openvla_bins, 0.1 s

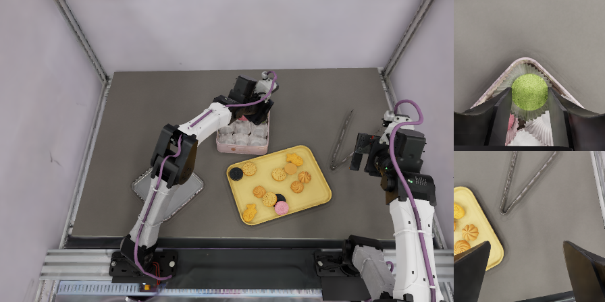R 400 26 849, 18 -32 93, 98 16 -14, 87. L 123 -136 1122, 62 -11 78, 63 67 -40, 43. Camera 965, -4 -49 -87

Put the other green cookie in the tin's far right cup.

125 128 130 127 124 118 255 128 127 126 128 128 128 171
